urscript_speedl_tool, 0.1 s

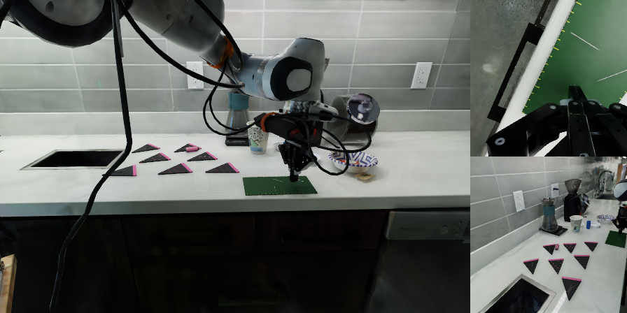R 164 318 629, 0 100 1, -48 -1 88, 1. Camera 351, 0 38 93, 100 0 0

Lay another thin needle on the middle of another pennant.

speedl(in_tool([0.085, 0.121, 0.003, -0.01, -0.01, -0.06]), a=5)
rq_move(255)
